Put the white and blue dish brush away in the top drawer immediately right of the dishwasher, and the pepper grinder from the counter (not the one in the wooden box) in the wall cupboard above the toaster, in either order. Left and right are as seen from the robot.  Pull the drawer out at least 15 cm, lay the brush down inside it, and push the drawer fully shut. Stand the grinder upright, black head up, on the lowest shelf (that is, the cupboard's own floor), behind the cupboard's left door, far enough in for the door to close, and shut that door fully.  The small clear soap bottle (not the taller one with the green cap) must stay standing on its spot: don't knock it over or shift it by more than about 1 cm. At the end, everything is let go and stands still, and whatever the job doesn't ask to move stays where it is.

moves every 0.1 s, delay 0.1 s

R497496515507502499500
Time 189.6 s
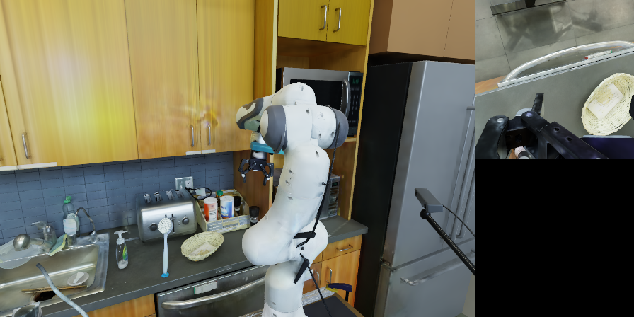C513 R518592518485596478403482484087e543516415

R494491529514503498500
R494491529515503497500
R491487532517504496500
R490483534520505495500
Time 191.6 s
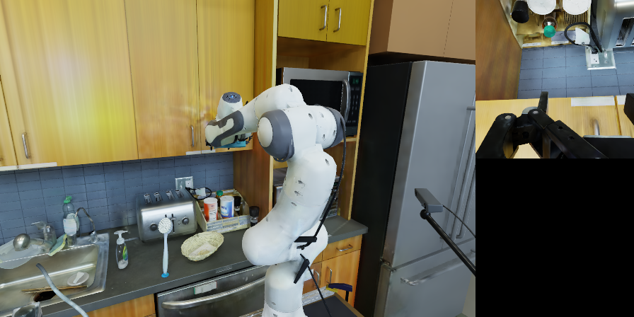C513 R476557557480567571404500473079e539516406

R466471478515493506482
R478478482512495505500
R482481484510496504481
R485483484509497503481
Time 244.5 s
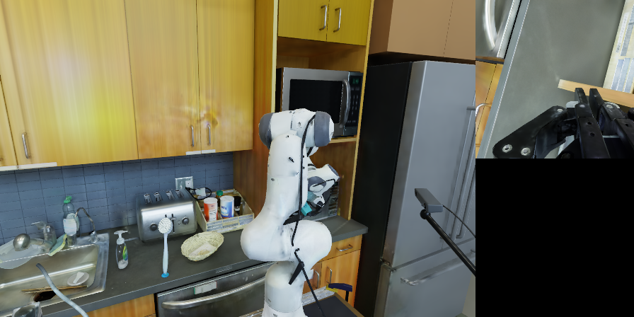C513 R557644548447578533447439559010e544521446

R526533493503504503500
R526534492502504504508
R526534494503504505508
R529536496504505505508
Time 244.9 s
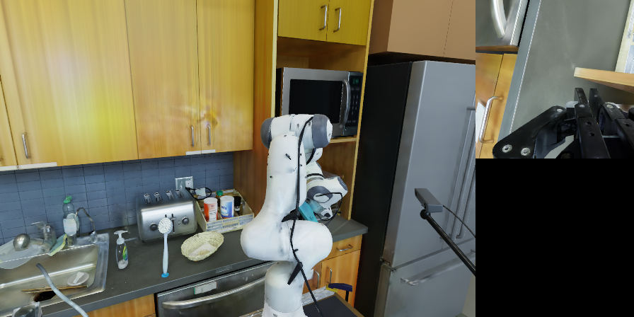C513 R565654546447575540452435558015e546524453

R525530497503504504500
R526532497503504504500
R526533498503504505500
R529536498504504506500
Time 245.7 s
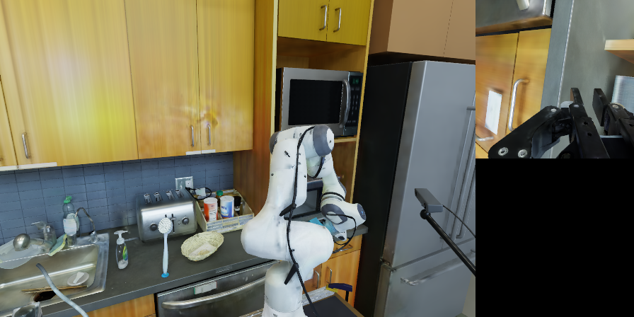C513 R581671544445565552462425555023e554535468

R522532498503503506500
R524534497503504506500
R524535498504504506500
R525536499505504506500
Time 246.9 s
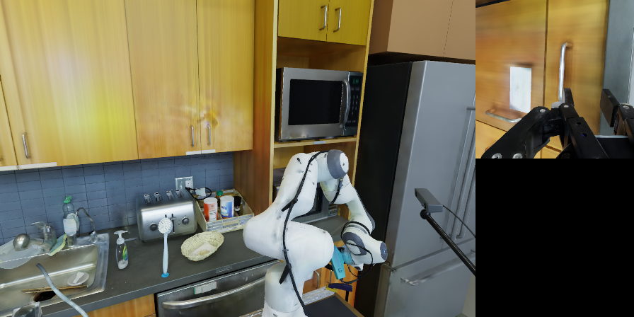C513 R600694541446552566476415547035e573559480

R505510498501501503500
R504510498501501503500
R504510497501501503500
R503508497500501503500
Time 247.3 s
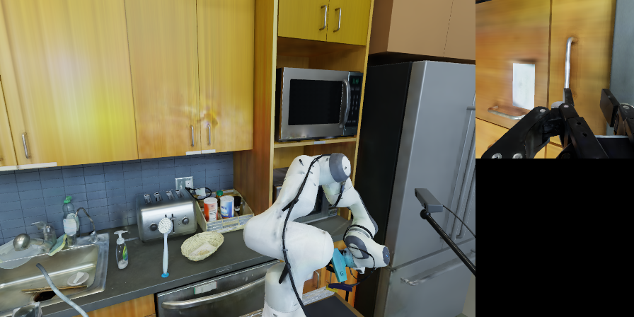C513 R602696541446550567477414546035e576562480

R501506497500501503500
R499504498500501503500
R498502498
R498502498
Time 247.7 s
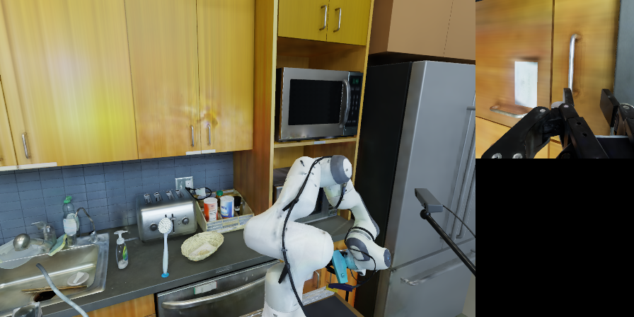C513 R603698541446550568478414545035e577564480

R498502497
R498502497
R499501498
hold
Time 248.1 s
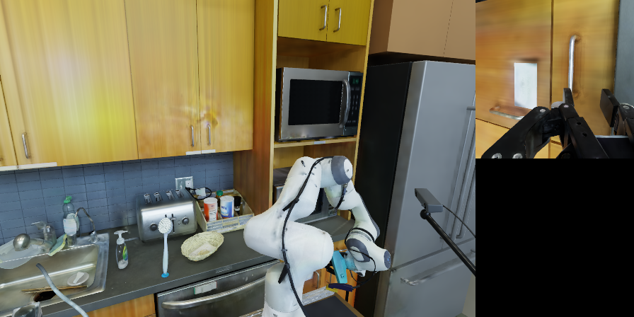C513 R603698541446549568479413545035e577564480

hold
hold
hold
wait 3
R491508509
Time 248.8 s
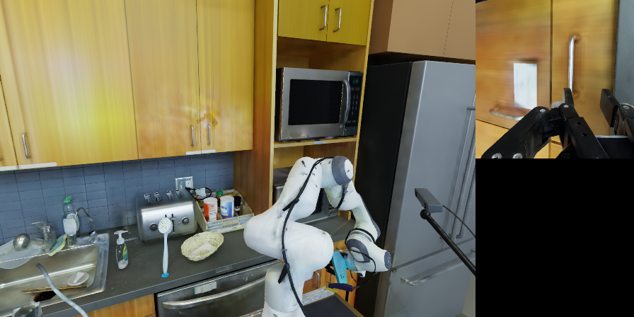C513 R603698541445548569480413545035e578565480

R483516519
R483518520
R482524525499500499495
R483528527499501498495
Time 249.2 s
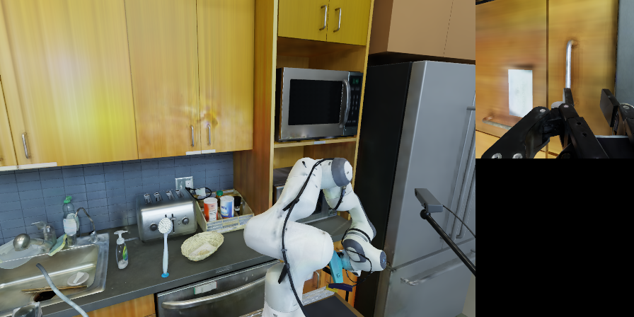C513 R598700545443547568481412544035e577566481

R484528528499501498494
R484527527498502498500
R487524524498502498500
R490521521499502498500
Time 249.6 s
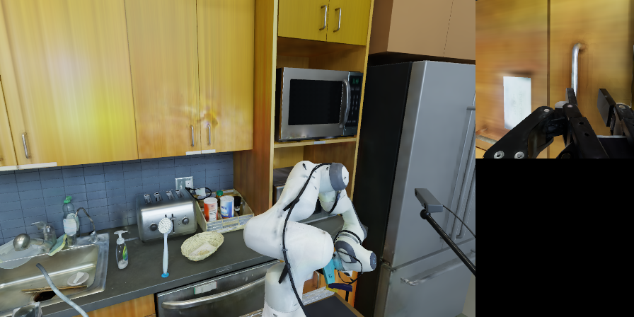C513 R592706553443547568481412544029e576571484

R495516515499502498500
R499512511499502497500
R502509507499502497495
R502507505499502498495
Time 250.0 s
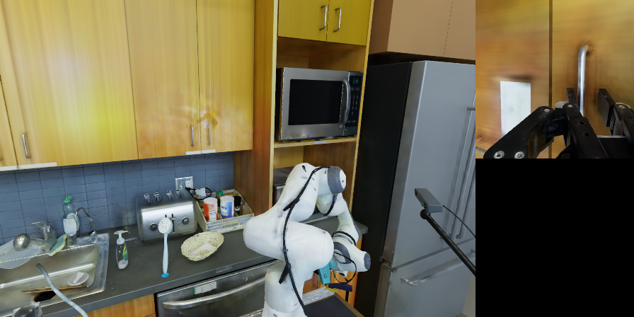C513 R590710557443547567481413545029e574575486

R502506505499502498492
R501506504499502498500
R501506504499502498494
R501506504499502498500
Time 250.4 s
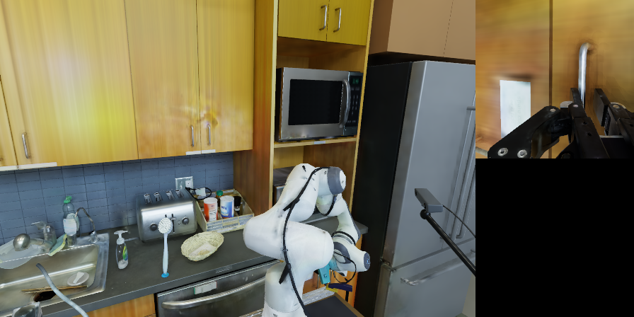C513 R590710557443547567481413545020e574575487

R502506503499502498480
R502506503499502498483
R501505502499502498485
R500502504500501499493
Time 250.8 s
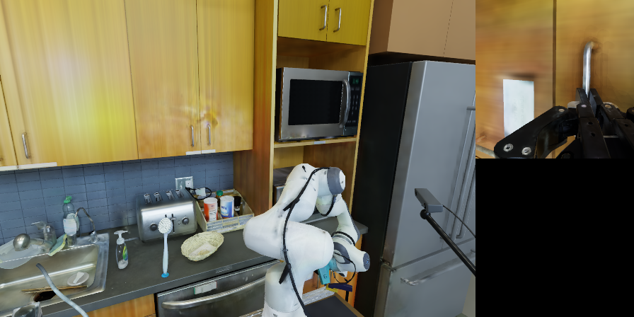C513 R590711557444548567480413545008e574576487

R500502504500501499493
R500502504500501499493
R500502504
R500502504
R500502504
R500502504
R502502501
R503502498499501498493
R506502491498501498493
R509502485497501497493
R514502476496501496493
R519502466494501496493
R525503454492501495493
R530503443491501494493
R533503436489501493493
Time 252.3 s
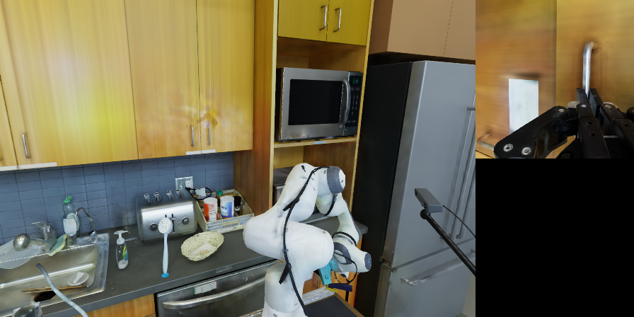C513 R591711554444549567480414547008e574574486

R535503432489501493493
R531503441490501493493
R530503441490501493493
R530504441490500493493
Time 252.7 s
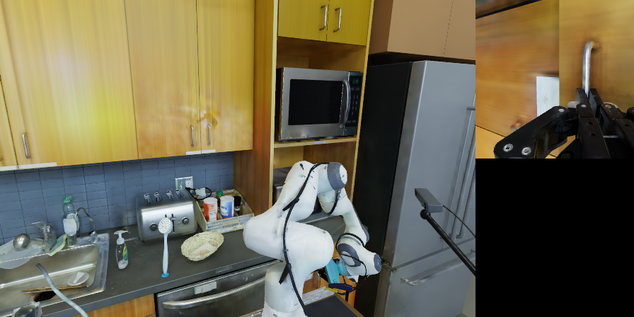C513 R597711541446556563478418553008e575571485

R530504442491500493493
R531504439490500493493
R532504437490500492493
R532504438490500492493
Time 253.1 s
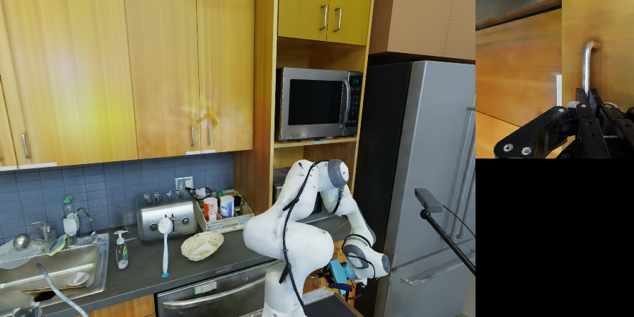C513 R602711530447561559476422558008e576569483

R532504436490500492493
R533505436490500492493
R531505438490500492493
R529505442490500493493
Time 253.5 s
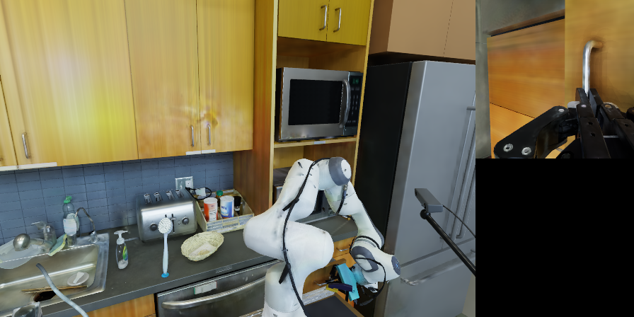C513 R608711517449566555474427563008e577567481

R527505447491500493493
R524505453492500493493
R521505458493500493493
R519505462493500494493
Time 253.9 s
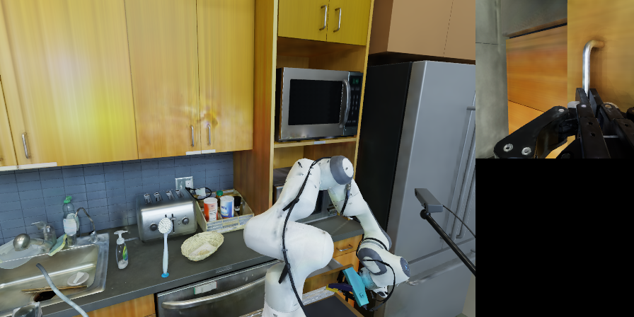C513 R613712507451570551472431567008e579566480

R517505466494499494493
R516505468494499494493
R514505472495499495493
R511505477496499495493
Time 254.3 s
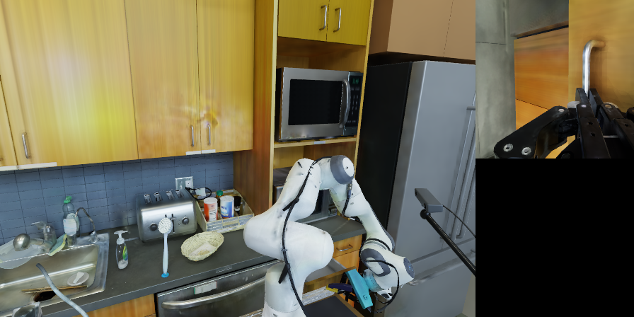C513 R615712502452572550471433569008e579565479

R509505482496499496493
R507505486497500496493
R506505487497500496493
R506505487497500496493
R507505487497500496493
R506505487497500496493
R507505487497500496493
R506505487497500496493
R507505487497500496493
R506505487497500496493
R507505487497500496493
R506505487497500496493
R506505487497500496493
R507505487497500496493
R507505487497500496493
R507505487497500496493
R504502493497500496514
R502500498497500496507
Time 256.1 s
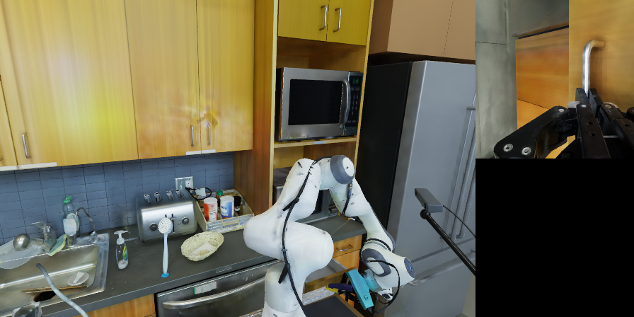C513 R615712502452572550471433569008e579565479

R502500498497500496521
R498496500499499498510
R498495498499500499512
R498494497
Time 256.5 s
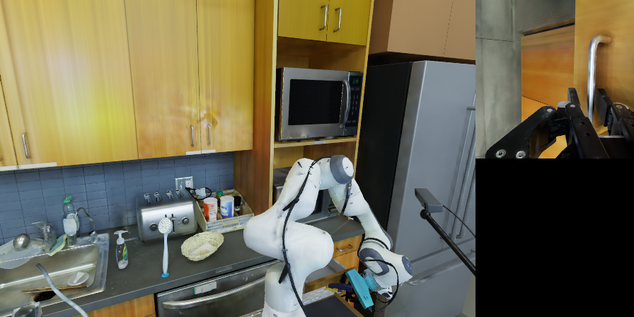C513 R616713502454575548469436570027e579565480

R498493497
R497493497
R497493497
R497493497
R497493497
R497494497
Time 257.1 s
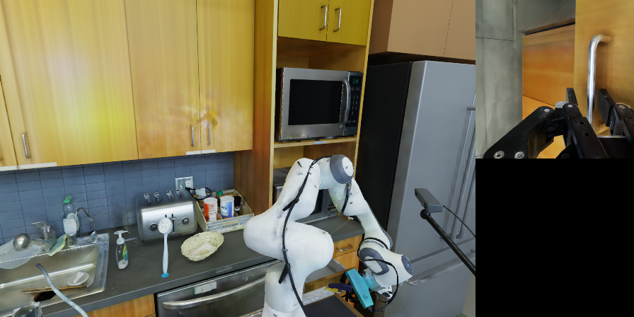C513 R616713502454575548469436571029e579565480

R497496497
R506479489
R516462482
R517441483
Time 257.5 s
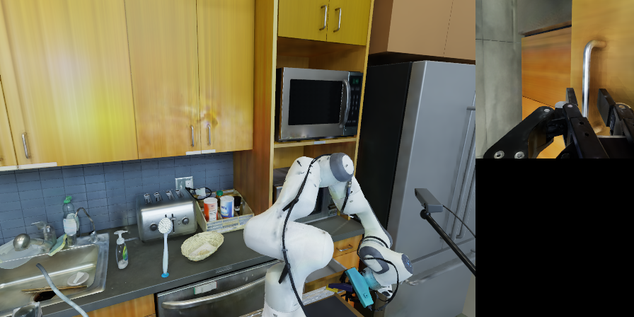C513 R616710500454576547469437571029e578561478

R513426489
R493422498502501502500
R475424505500501503500
R458443510498500506500
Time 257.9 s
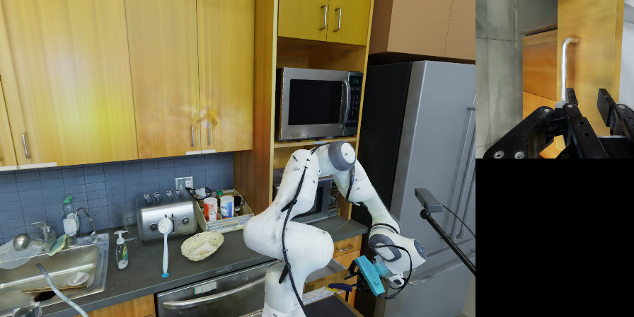C513 R621691496455576547469437571029e575549471

R449461513495499507500
R449476513493499508500
R467489507494499505500
R470494507494500504500
